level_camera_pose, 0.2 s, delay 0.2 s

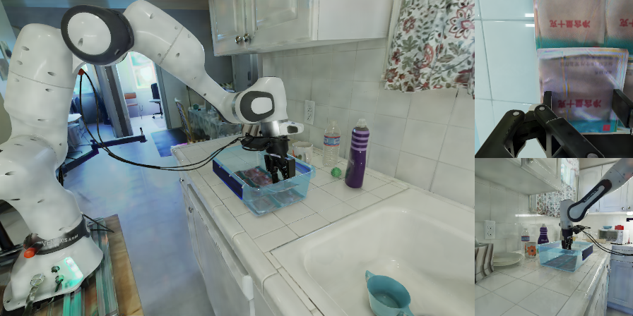R 120 392 686, 8 98 -18, -43 20 88, 65. Camera 438, -3 38 92, 100 7 0
R530598422508598482457520588065

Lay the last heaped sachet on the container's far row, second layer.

R534602421511597480456523587055
